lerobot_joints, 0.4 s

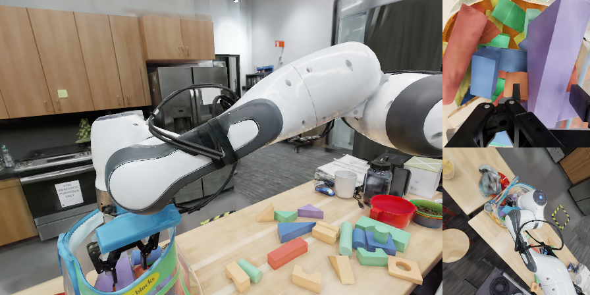R joints 51 43 -2 -68 3 118 46, 497 600 206, 4 10 -99, -4 99 10, 58. Camera 59 635 585, 79 -55 -28, -59 -81 -7
{"j1.pos": 51.5, "j2.pos": 43.4, "j3.pos": -2.3, "j4.pos": -68.4, "j5.pos": 3.4, "j6.pos": 118.4, "j7.pos": 46.2, "grip.pos": 66}

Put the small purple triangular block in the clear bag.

{"j1.pos": 51.2, "j2.pos": 38.4, "j3.pos": -2.6, "j4.pos": -62.9, "j5.pos": 3.2, "j6.pos": 108.0, "j7.pos": 46.3, "grip.pos": 65}
